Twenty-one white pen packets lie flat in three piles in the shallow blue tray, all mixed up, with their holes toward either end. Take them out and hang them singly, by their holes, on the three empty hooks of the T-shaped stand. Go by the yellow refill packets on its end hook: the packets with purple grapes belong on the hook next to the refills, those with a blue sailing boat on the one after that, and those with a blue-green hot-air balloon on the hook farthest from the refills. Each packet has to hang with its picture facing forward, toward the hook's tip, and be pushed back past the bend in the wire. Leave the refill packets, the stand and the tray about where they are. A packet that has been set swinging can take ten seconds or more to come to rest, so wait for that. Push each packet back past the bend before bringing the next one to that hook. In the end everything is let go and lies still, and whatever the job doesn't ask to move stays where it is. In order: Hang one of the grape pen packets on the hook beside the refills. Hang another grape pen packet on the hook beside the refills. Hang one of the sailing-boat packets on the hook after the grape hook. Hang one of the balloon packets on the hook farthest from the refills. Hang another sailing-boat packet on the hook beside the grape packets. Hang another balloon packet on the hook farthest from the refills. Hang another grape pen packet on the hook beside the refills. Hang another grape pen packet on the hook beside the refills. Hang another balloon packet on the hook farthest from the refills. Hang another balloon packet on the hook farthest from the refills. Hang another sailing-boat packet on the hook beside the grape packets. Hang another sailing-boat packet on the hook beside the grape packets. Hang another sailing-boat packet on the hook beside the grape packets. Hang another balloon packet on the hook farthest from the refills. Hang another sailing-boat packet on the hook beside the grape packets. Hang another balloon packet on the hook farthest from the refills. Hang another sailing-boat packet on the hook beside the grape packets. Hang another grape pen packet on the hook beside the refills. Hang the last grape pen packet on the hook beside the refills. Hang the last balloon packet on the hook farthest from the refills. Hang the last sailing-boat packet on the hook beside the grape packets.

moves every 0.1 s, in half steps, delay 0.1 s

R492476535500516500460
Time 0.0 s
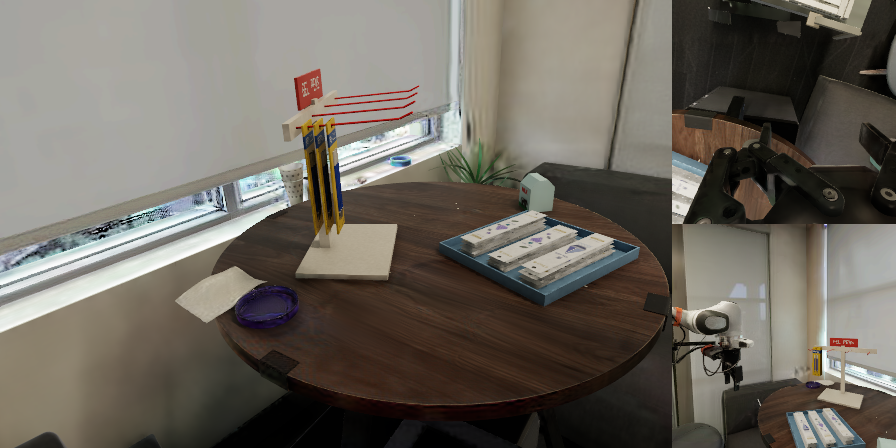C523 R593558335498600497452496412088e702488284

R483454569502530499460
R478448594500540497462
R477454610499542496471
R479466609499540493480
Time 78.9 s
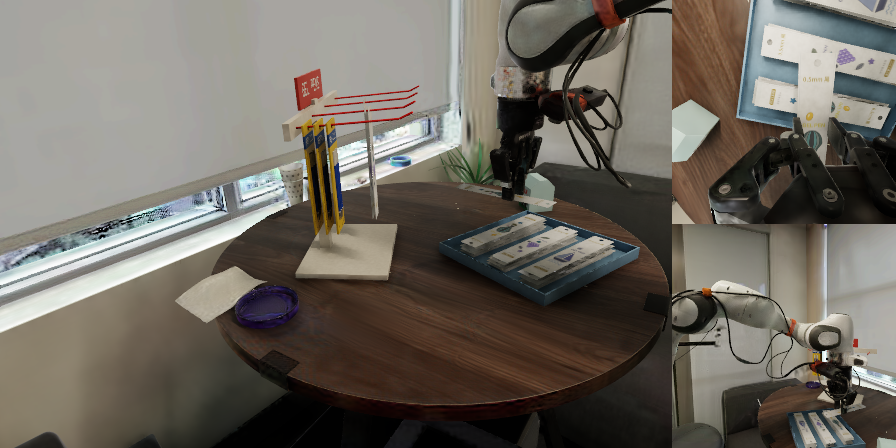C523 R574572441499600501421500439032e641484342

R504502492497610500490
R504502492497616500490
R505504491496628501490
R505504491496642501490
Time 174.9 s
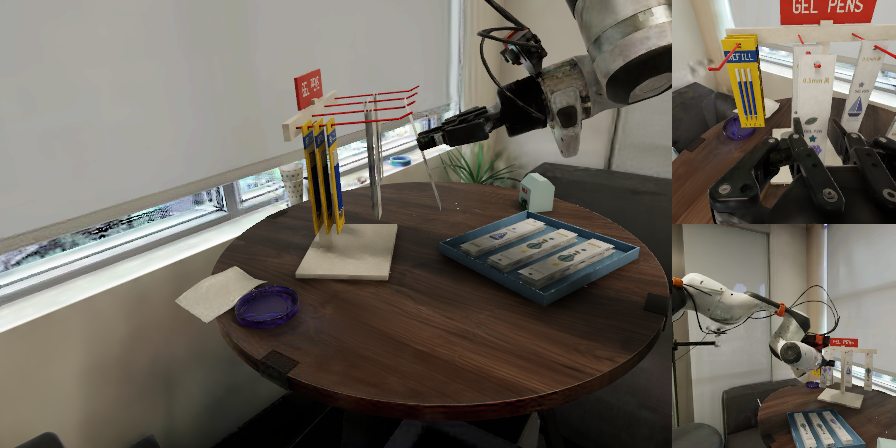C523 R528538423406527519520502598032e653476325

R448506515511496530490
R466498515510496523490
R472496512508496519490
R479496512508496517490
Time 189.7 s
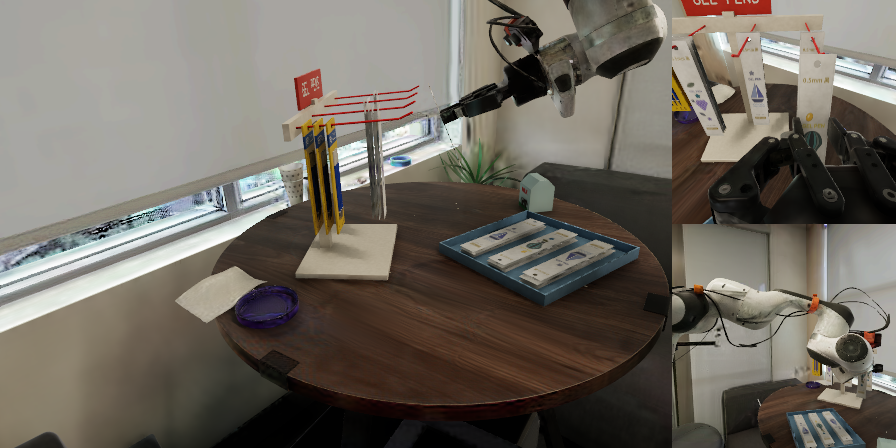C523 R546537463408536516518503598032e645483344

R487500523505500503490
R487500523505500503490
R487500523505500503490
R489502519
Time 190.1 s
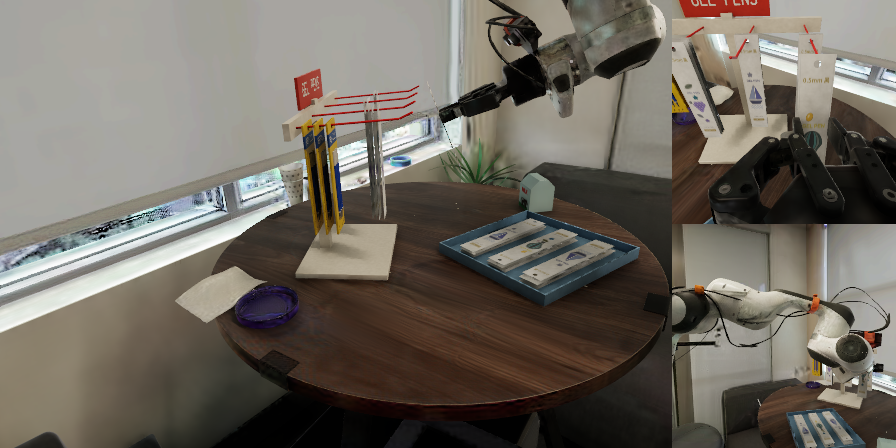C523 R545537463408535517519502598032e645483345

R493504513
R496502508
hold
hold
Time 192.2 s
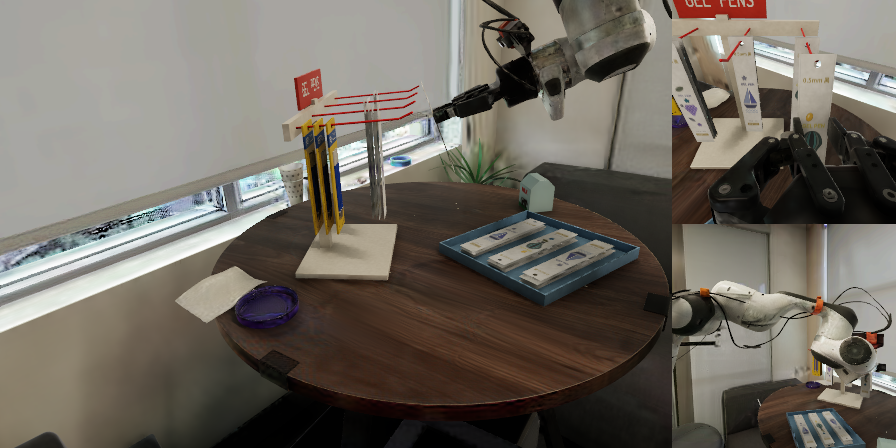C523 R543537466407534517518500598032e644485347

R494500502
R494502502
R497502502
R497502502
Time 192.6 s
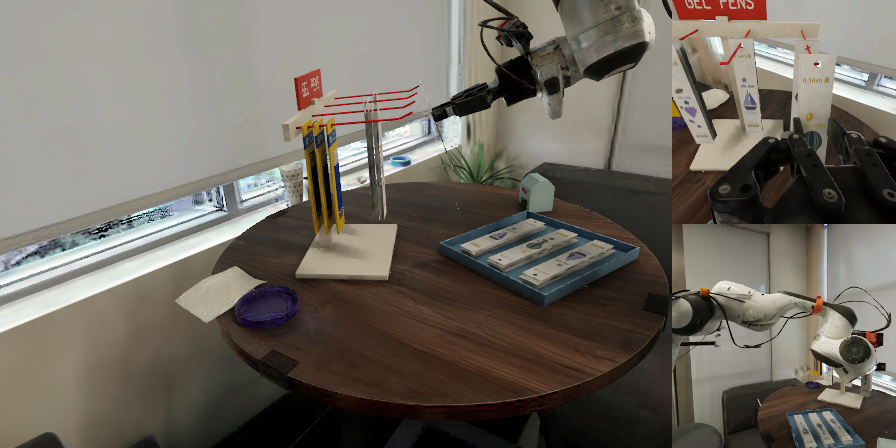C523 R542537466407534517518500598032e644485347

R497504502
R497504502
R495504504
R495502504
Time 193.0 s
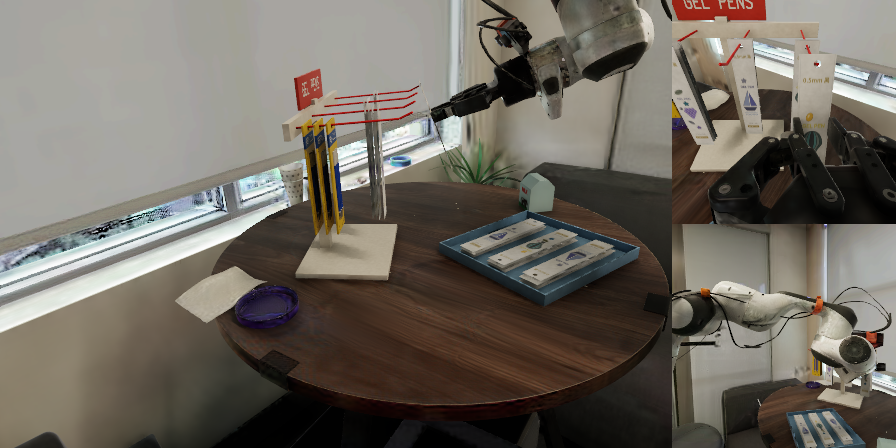C523 R542537466407534517519501598032e643485347

R497500502
R497500502
R496502501
R494502502
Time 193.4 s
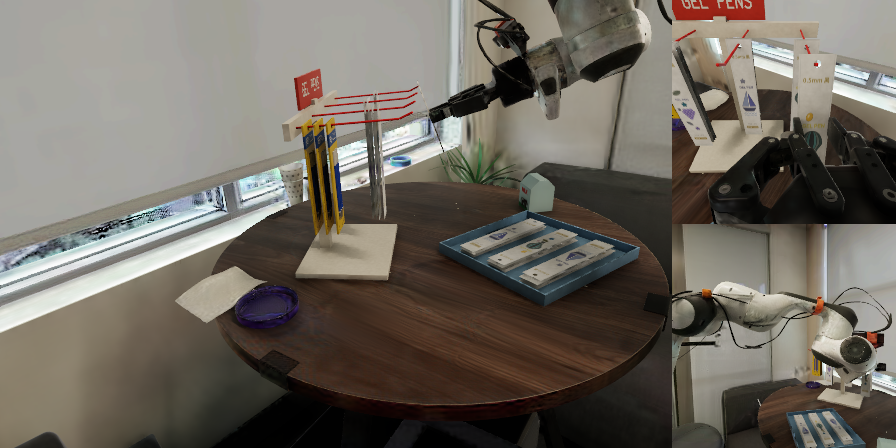C523 R541537466408534517519501598032e643485347

R491504502
R491504502
R494504502
R496502501
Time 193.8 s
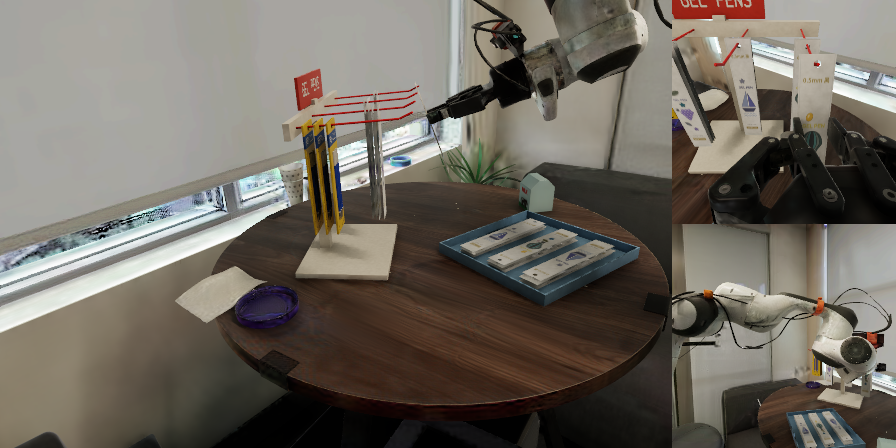C523 R540538466408534517519501598032e642486348

hold
hold
hold
R493502501500500503490
R485506504499500506490
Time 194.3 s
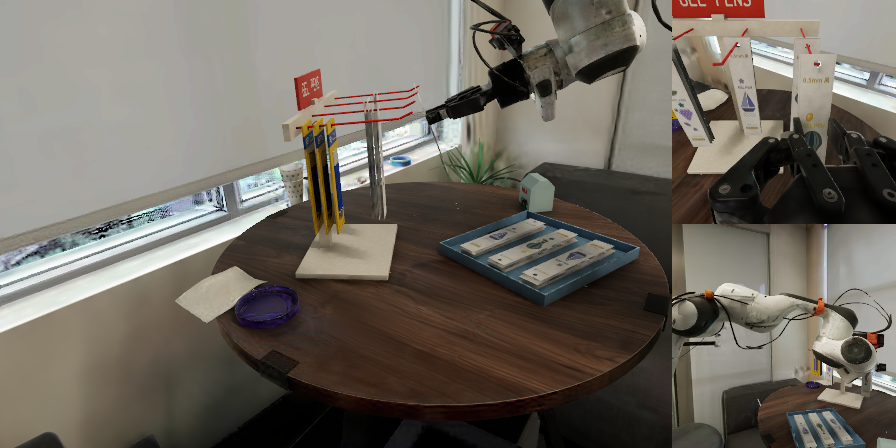C523 R540538466408534517519501598032e642486348

R474510505502500516490
R465514507506500523490
R449514510510498533490
R440510512513498538490
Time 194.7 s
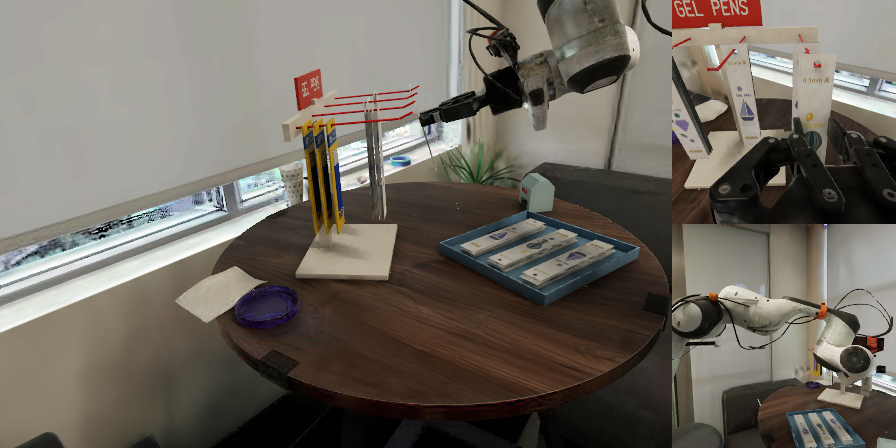C523 R536539467405526519520503598032e640488350

R455504510512496531490
R462500513512494528490
R467498513511494524490
R467498510511494524490
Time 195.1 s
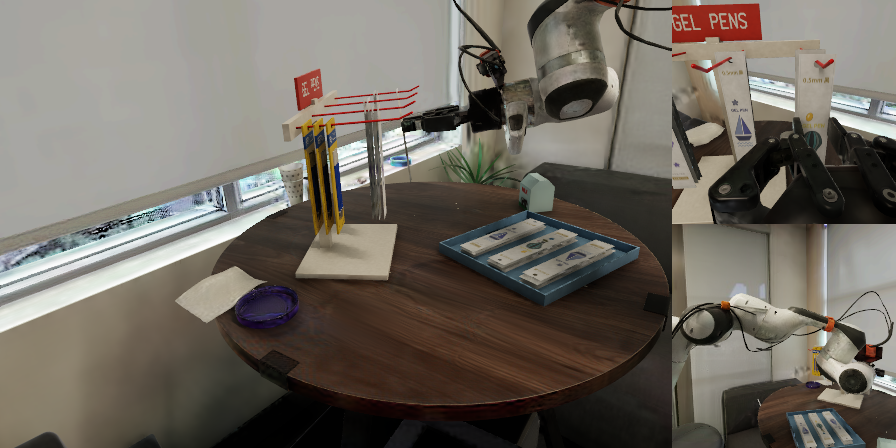C523 R528540468403511520521503598032e637492354

R471496508510496523490
R475496507508496517490
R481496505507496509490
R482496504507494505490
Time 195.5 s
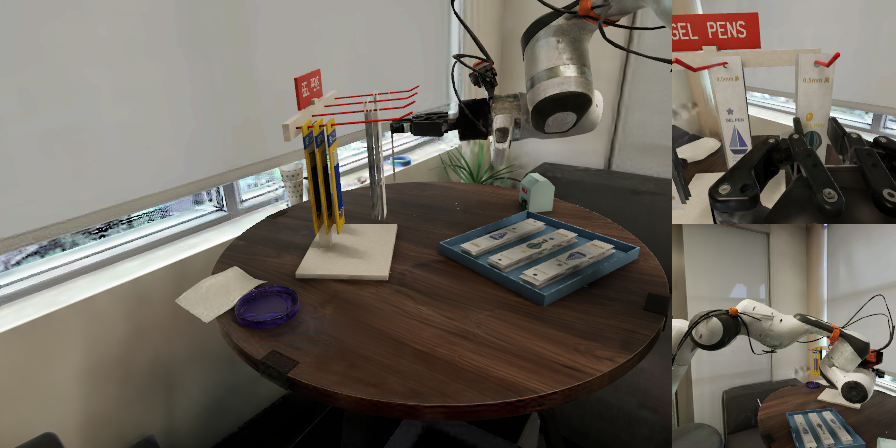C523 R523541470402502521521503598032e635495357

R484496502507496505490
R485496504505496503490
R488496504505496503490
R492496503507496502490
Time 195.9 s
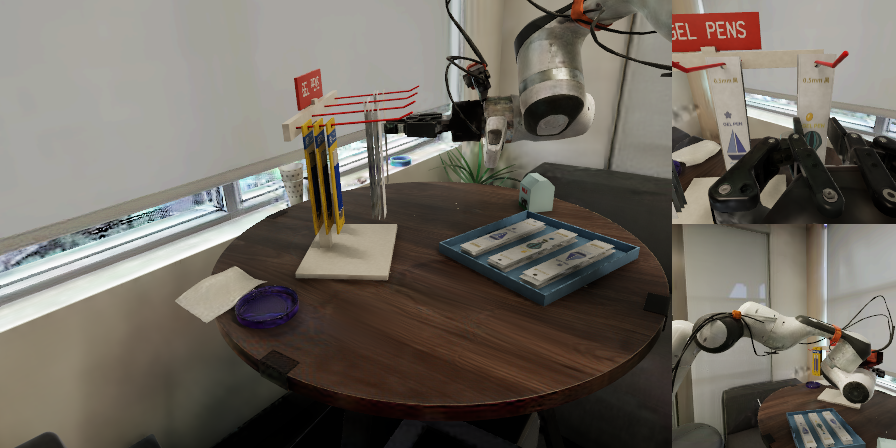C523 R520541470402501520520503598032e633497358

R497496502507498502490
R500496500504498502490
R502496499
R502496499
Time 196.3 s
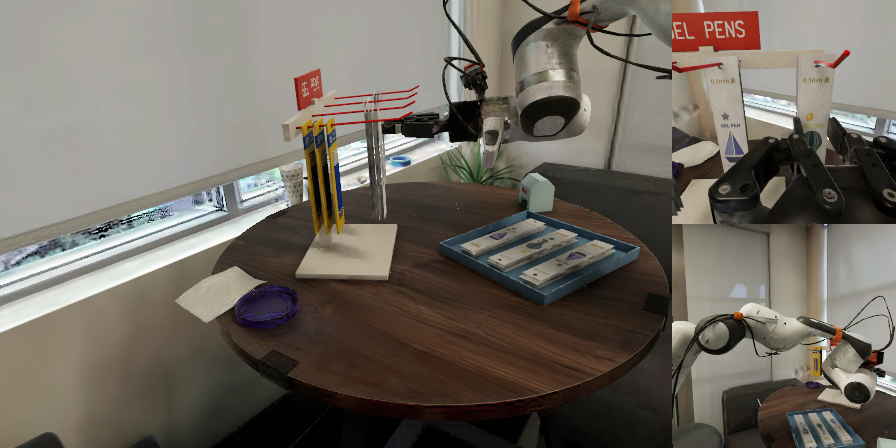C523 R519541470402501519519503598032e633497359

R503496500
R503496500
R504498499
hold
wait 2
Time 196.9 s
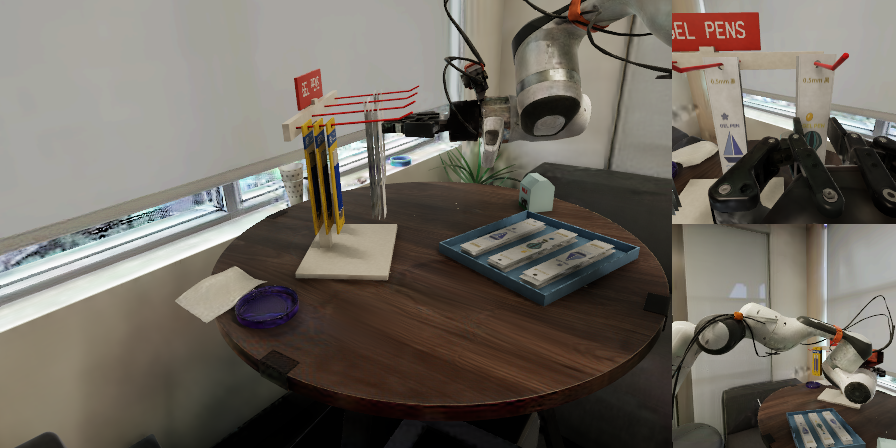C523 R519540471402500519519501598032e633497359

hold
hold
hold
hold
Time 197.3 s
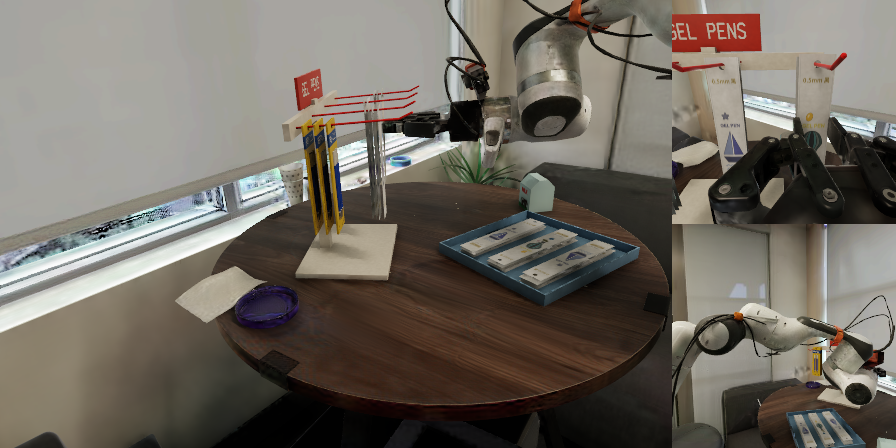C523 R519540471402499519519501598032e633498360

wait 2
R500500497500500500515
R500500497500500500515
R529500492500500500515
R558500487500500500509
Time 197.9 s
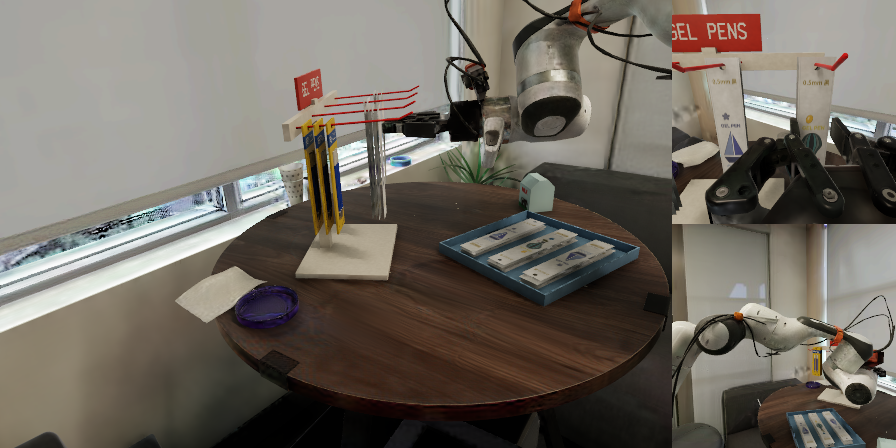C523 R519540471402499519519501598042e634497359

R581508474503494485500
R595512458505488468500
R594516441508484453500
R588518428506482447500
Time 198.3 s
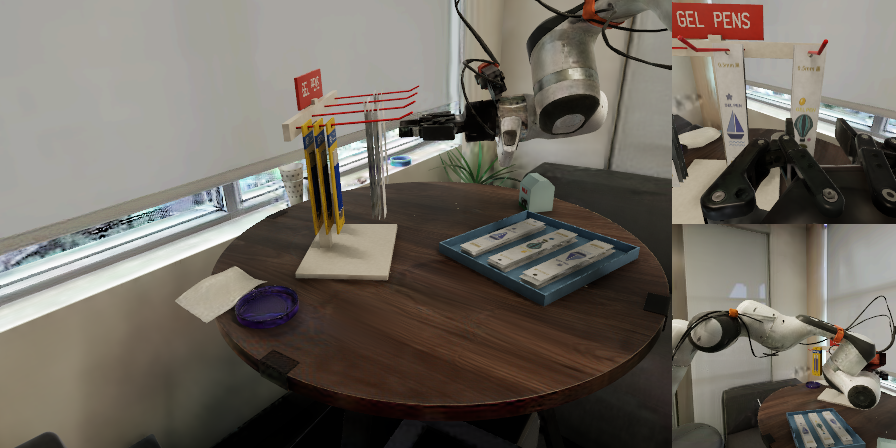C523 R528543470401506515515497599047e637495358

R582522420504484443500
R578532418504484443500
R575538420505486442500
R573542424505488442500
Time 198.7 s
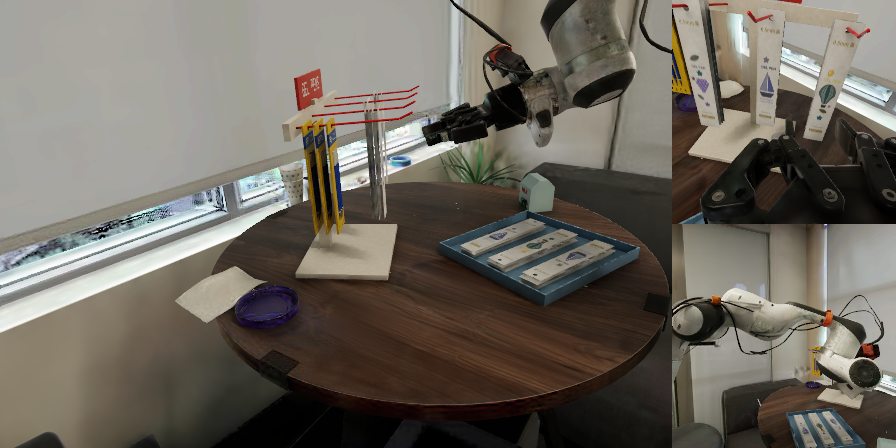C523 R538546460405531505501489599047e642488351

R573542427507490441500
R572540430507492441500
R570540434510492441500
R569538435511492443500
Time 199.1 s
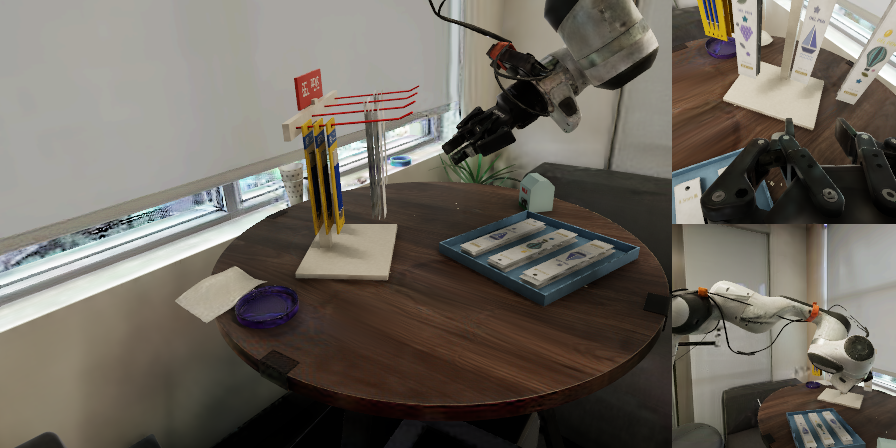C523 R547554449417556497487487598047e645484345

R568540438512492444500
R568540441513492446500
R567540442515492445500
R563540445515490445500
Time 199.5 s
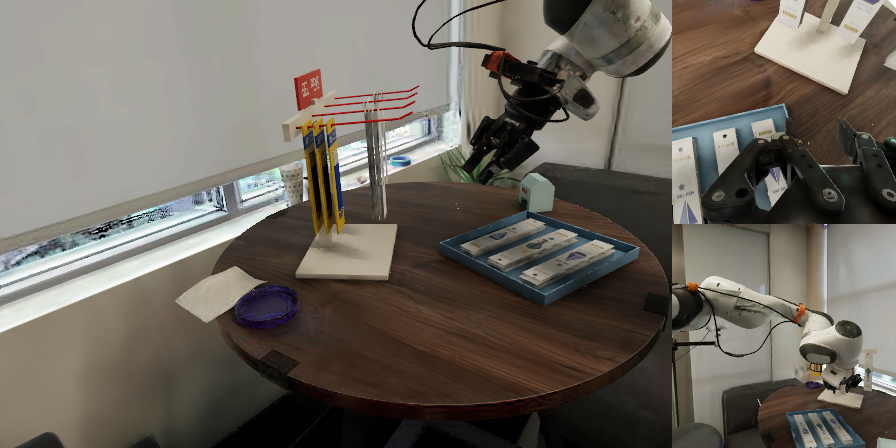C523 R556562439437577492474488596047e647481339

R560540447516490446500
R557540447515490448500
R556542448516490449500
R553542451514490450500
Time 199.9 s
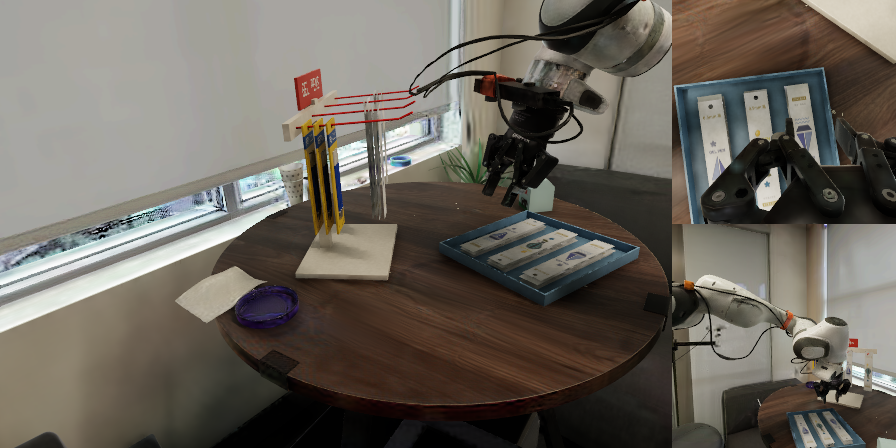C523 R565572430465593493461493592047e648479335

R540524463513494464500
R533522471511494469500
R530518476510494471500
R528518478510494471500
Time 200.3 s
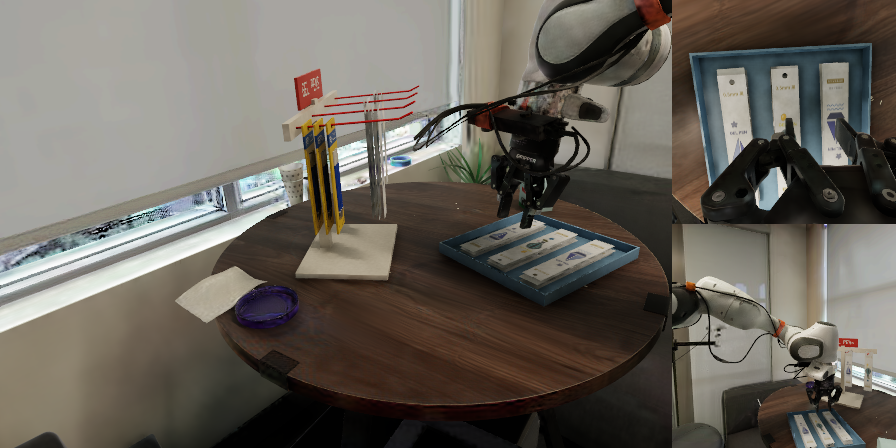C523 R569578424482598494455497589047e648479333

R520512484510496477500
R514510489509498483500
R509508495507500487500
R507508499507502489500
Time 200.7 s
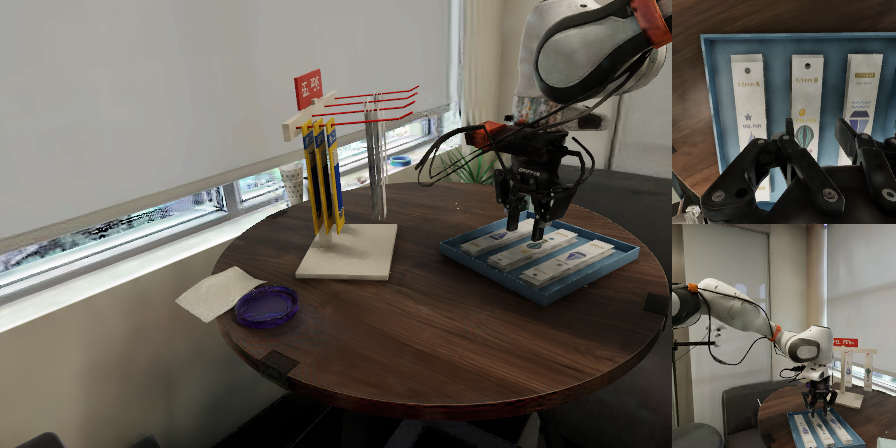C523 R572582421493600496451500587047e647479333

R505508503508502491500
R502508506508502491500
R499508506509502493500
R498506507508502494500
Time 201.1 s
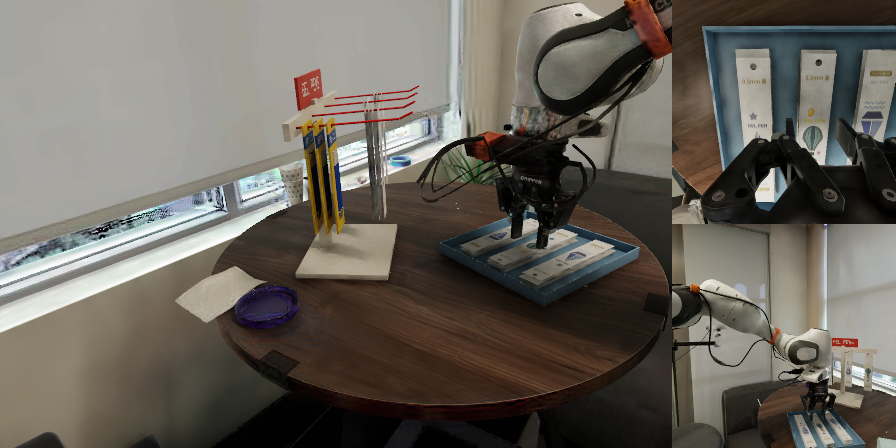C523 R574585420497600496450502587047e646479333

R496500508509502495500
R496496511509502498500
R496492511509502498500
R494490512509504498500
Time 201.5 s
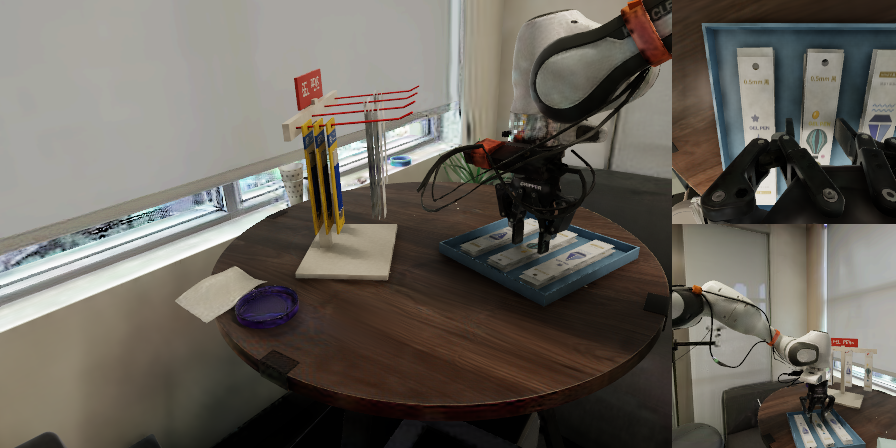C523 R574587419499600496450503586047e646479334

R494488512509504498500
R494488512509504498500
R493488511508502501500
R493488511507502502500
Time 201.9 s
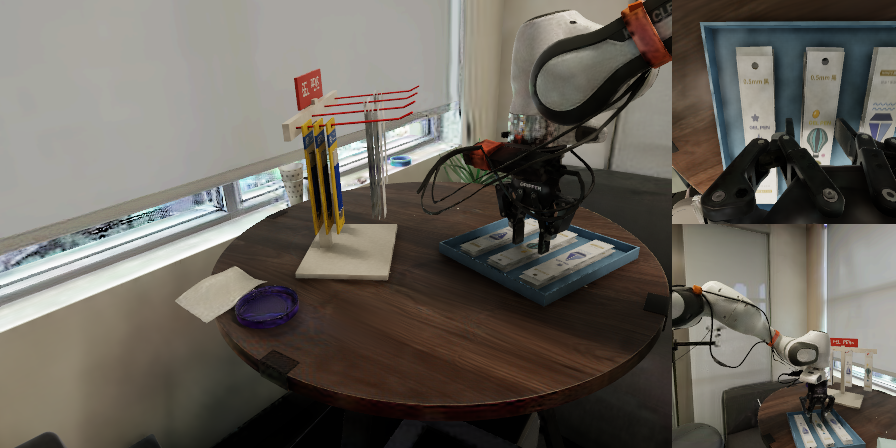C523 R574587419500600497450503587047e645479333

R496490508
R499492506
R501496504
hold
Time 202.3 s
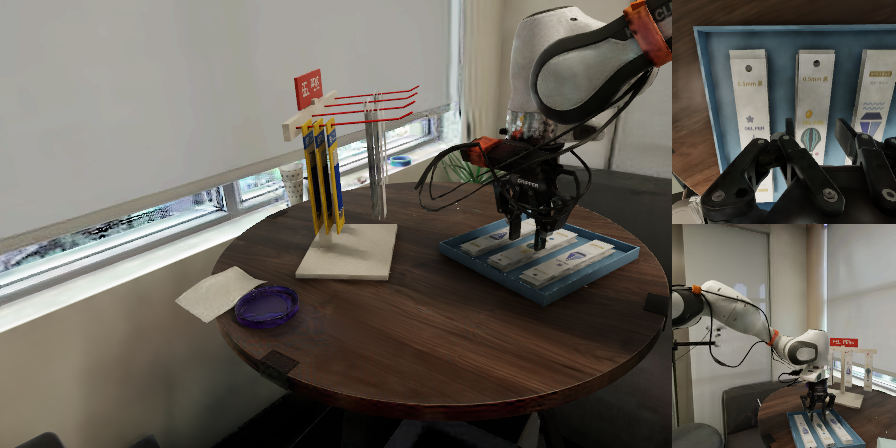C523 R573585420499600499451500587047e646479333

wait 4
R500508497
R500514497
R500520497
R500520497
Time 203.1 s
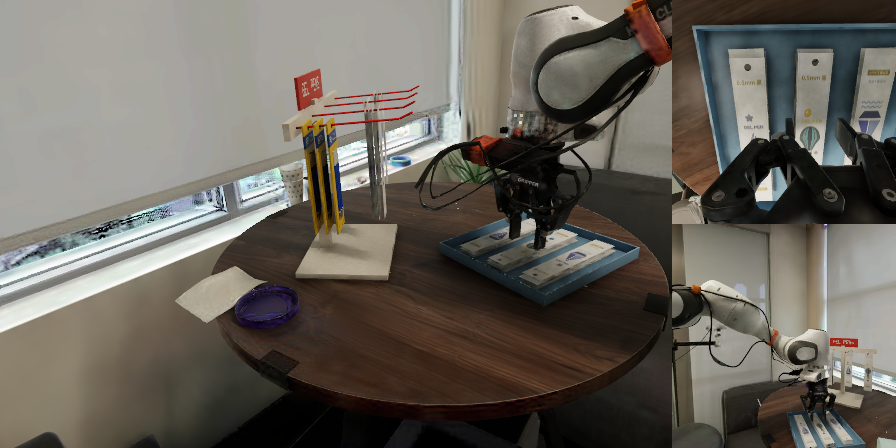C523 R573585421499600500451500587047e646479333

R499518498
R499514498
R499512498
R500510500
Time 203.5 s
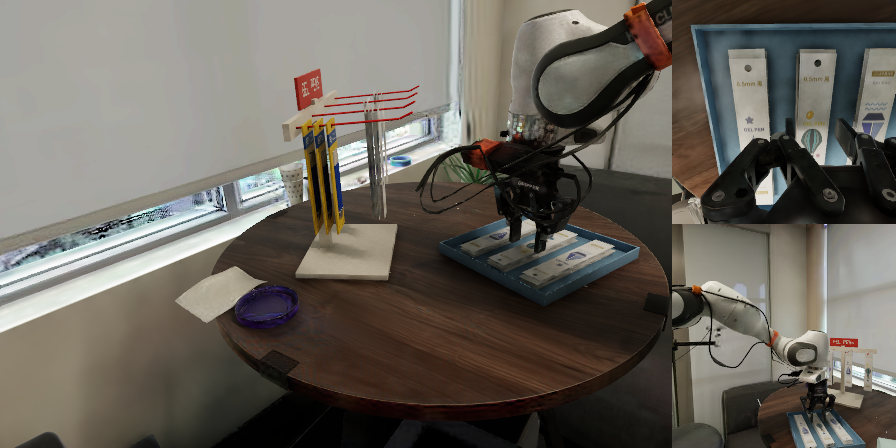C523 R573587420499600500451500587047e646479333

R500510500
R500508500
R498506501
hold
hold
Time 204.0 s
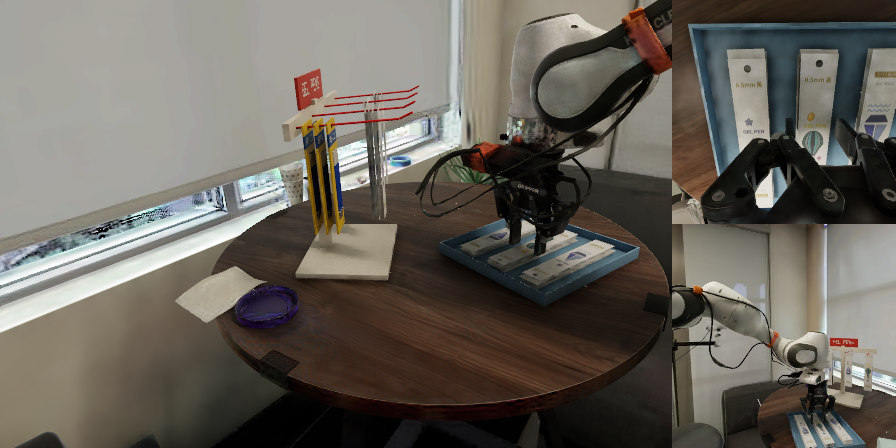C523 R573588420500600500451500587047e645479333

hold
hold
hold
R500498500497500500460
R500498500497500500460
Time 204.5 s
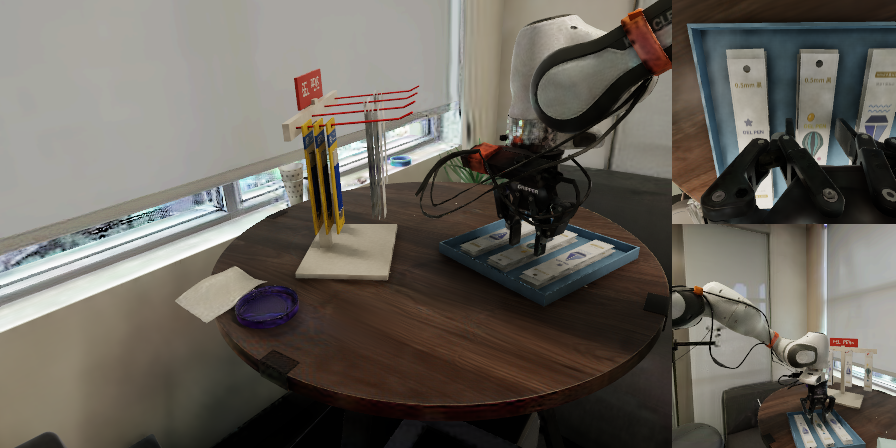C523 R573588420500600500451500587046e645479333

R500498500497500500460
R499498498497500500465
R499498498497500500468
R499498498497500500468
